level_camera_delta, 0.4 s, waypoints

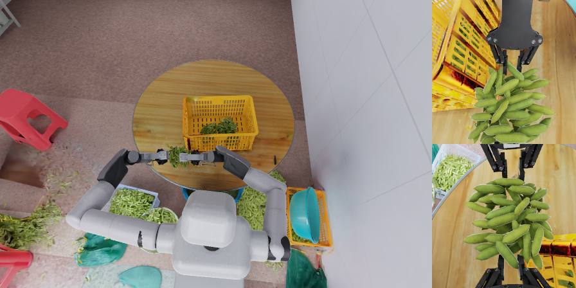R -118 1183 601, -55 76 35, 0 -42 91, 18. L -251 1176 603, 56 73 41, 9 43 -90, 18. Camera 1309, 2 86 51, 100 -2 0

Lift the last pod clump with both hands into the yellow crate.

R502472492501499502499 L520475492500505499499
